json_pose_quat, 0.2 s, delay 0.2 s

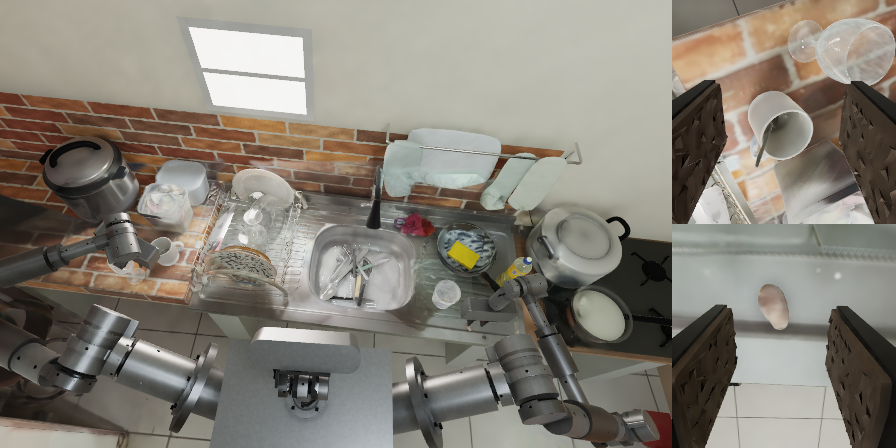R 287 -520 64, 0 -1 -100, 0 -100 1, 34. L 322 546 316, 13 32 -94, 32 88 34, 43. Camera -124 -40 1328, 51 1 -86, 6 -100 3
{"right": {"position": [0.287, -0.520, 0.064], "rotation": [0.005, 1.000, -0.001, -0.001], "gripper": 0.034}, "left": {"position": [0.322, 0.546, 0.316], "rotation": [0.035, 0.171, 0.970, 0.169], "gripper": 0.043}}

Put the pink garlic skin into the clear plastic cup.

{"right": {"position": [0.289, -0.517, 0.034], "rotation": [0.004, 1.000, -0.002, -0.002]}, "left": {"gripper": 0.044}}
